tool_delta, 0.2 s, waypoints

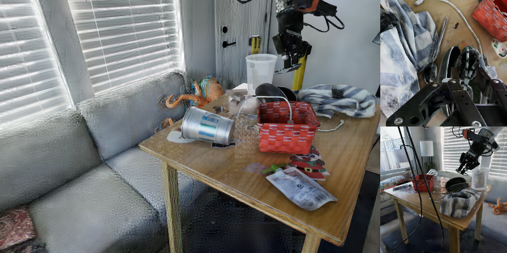R 309 207 749, -8 83 -55, -88 -32 -36, 30. Camera 346, -4 48 88, 100 7 0

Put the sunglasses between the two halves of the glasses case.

R489501496494500503471
